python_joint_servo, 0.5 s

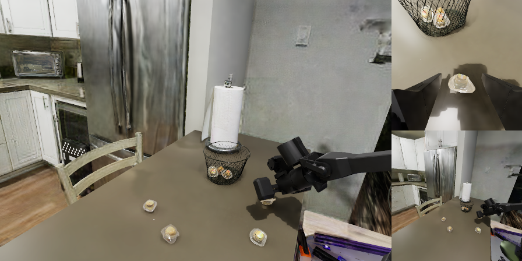R joints -21 78 48 -18 12 15, 329 -165 54, 54 -43 -72, -64 -77 -2, 63. Camera 249 542 496, 43 -83 -35, -88 -48 6
arm.servo_j([-0.367, 1.367, 0.837, -0.307, 0.212, 0.254])
arm.gripper.move(0.063)

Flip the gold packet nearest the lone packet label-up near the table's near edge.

arm.servo_j([-0.364, 1.418, 0.735, -0.162, 0.215, 0.264])
arm.gripper.move(0.064)
